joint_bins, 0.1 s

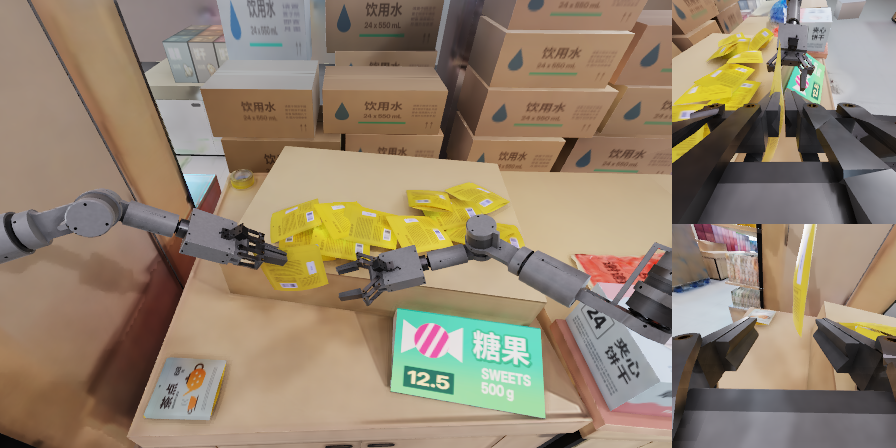R joints 145 -67 -140 -54 -52 -54 88, 601 -15 276, -4 95 -32, 99 8 13, 63. L joints 43 50 -38 -98 -86 40 32, 594 127 386, 14 -82 -56, -99 -13 -7, 5. Torso joints 12. Base. Camera 103 -1 934, 74 0 -67, 0 -100 0

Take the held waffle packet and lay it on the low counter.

134 125 127 125 125 131 138 216 128 128 128 128 128 128 128 5 128 128 128 128
